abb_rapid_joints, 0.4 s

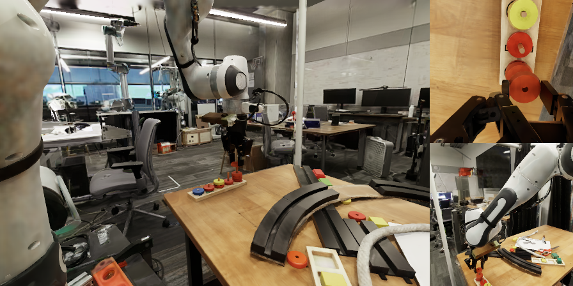R joints 20 26 0 -114 -1 141 24, 576 207 84, -1 0 -100, 6 100 0, 37. Camera 61 -295 305, 63 75 -21, 76 -65 -3
MoveAbsJ [19.6,25.9,0.2,-114.0,-0.5,140.7,23.7], vmax, fine, tool0;
g_MoveTo 36.6;

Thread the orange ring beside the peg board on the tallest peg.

MoveAbsJ [19.8,25.7,-0.3,-114.1,-0.6,140.5,23.7], vmax, fine, tool0;
g_MoveTo 0.0;
